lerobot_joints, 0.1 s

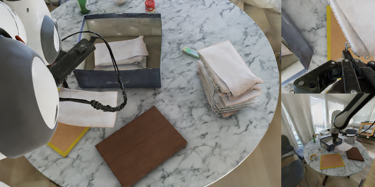R joints -2 4 17 -134 0 139 -42, 494 137 156, 0 3 -100, -83 56 1, 1. Camera -10 -192 869, 55 10 -83, 5 -99 -9
{"j1.pos": -1.6, "j2.pos": 4.2, "j3.pos": 16.7, "j4.pos": -134.1, "j5.pos": 0.3, "j6.pos": 139.4, "j7.pos": -42.1, "grip.pos": 1}

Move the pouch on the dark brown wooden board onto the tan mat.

{"j1.pos": 0.8, "j2.pos": 10.0, "j3.pos": 16.4, "j4.pos": -126.6, "j5.pos": -3.9, "j6.pos": 137.0, "j7.pos": -27.1, "grip.pos": 0}
